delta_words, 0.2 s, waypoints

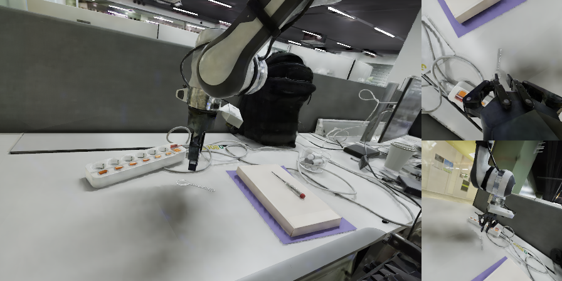R 2 284 526, 0 100 0, -7 0 -100, 29. Camera 361, 7 36 93, 98 -18 0

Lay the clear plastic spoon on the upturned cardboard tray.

R left 2 down 1 away 1 tipaway 0 close 1
